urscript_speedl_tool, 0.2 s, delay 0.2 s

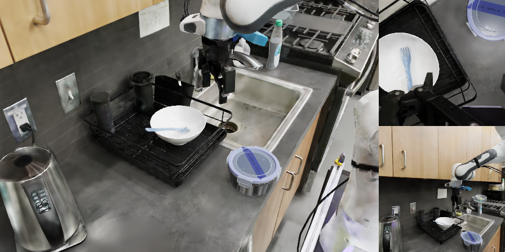R 66 452 739, -1 100 0, 42 1 -91, 88. Camera 726, 0 60 80, 100 0 0

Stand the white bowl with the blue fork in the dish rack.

speedl(in_tool([0.000, 0.000, 0.000, 0.00, 0.00, 0.00]), a=5)
rq_move(1)
